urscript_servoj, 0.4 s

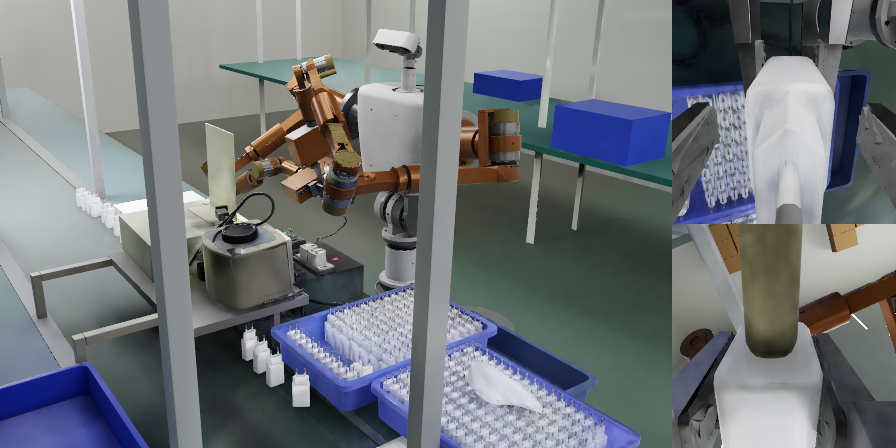R joints 141 -72 -135 -119 67 28 -161, 240 58 377, 0 100 0, -94 1 35, 23. L joints -5 90 -39 -94 -113 108 -26, 255 58 418, -34 -3 -94, -94 0 34, 47. Camera 1241 1540 933, -53 -78 -34, -83 56 0
servoj([2.4620, -1.2607, -2.3590, -2.0746, 1.1608, 0.4946, -2.8137]) # right
rq_move(186) # right
servoj([-0.0860, 1.5711, -0.6861, -1.6353, -1.9779, 1.8827, -0.4550]) # left
rq_move(111) # left

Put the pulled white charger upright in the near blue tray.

rq_move(219) # right
servoj([-0.0826, 1.5715, -0.6843, -1.6392, -1.9760, 1.8810, -0.4553]) # left
rq_move(209) # left
